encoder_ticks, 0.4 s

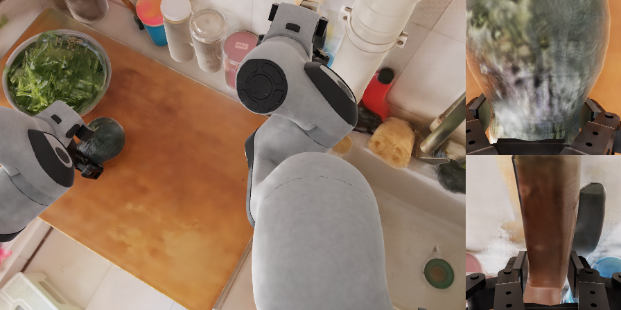R joints -118 -32 130 -113 -28 172 21, 720 -109 246, 70 -19 -69, -24 -97 1, 32. L joints -1 18 -1 -143 -50 170 34, 495 318 50, 21 -14 -97, -55 -84 0, 65. Camera 223 -50 940, 34 5 -94, 14 -99 0
702,1681,3530,768,1727,4007,2283,32,2031,2252,2040,424,1483,3984,2439,65

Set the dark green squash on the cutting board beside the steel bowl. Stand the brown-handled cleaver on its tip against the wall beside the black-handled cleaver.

629,1681,3606,809,1764,3972,2231,52,2031,2252,2040,424,1483,3984,2439,82
